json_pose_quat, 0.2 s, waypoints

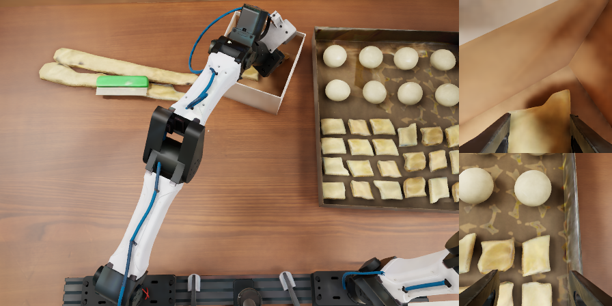R 315 -528 124, 64 -1 -77, -2 -100 0, 51. L 570 -96 31, 39 -55 -74, -80 -60 2, 39. Camera 38 27 919, 29 0 -96, -2 -100 -1
{"right": {"position": [0.315, -0.528, 0.124], "rotation": [0.004, 0.940, -0.010, 0.340], "gripper": 0.051}, "left": {"position": [0.570, -0.096, 0.031], "rotation": [0.171, 0.834, -0.416, 0.321], "gripper": 0.039}}

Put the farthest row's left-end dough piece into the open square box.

{"right": {"position": [0.315, -0.528, 0.125], "rotation": [0.004, 0.940, -0.009, 0.341], "gripper": 0.053}, "left": {"gripper": 0.054}}
